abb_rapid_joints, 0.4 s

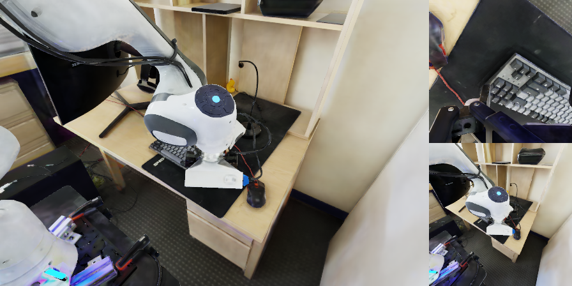R joints -51 3 21 -145 43 150 -101, 440 -200 144, 31 24 -92, -55 84 4, 88. Camera 67 -469 631, 64 44 -63, 57 -82 1
MoveAbsJ [-51.3,3.2,21.4,-145.0,43.0,149.7,-101.2], vmax, fine, tool0;
g_MoveTo 88.4;

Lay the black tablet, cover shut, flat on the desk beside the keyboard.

MoveAbsJ [-46.8,2.0,24.5,-142.7,32.0,153.8,-86.1], vmax, fine, tool0;
g_MoveTo 88.0;
